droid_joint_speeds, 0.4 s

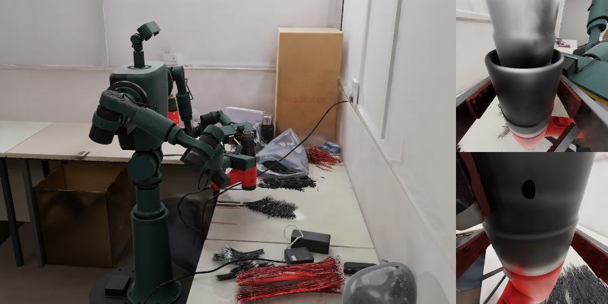R joints -22 75 135 89 -73 -46 -31, 415 27 191, 44 88 -17, 90 -44 -1, 86. L joints -95 -78 151 -127 0 40 -8, 415 30 240, 50 -85 -19, -87 -50 -4, 58. Camera 519 -1713 847, -10 93 -34, 99 10 0

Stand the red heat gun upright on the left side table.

[0.16, -0.46, -0.18, 0.46, -0.05, -0.09, -0.07, 0.00, 0.09, 0.01, -0.06, -0.06, -0.06, 0.01, 0.13, 0.79]
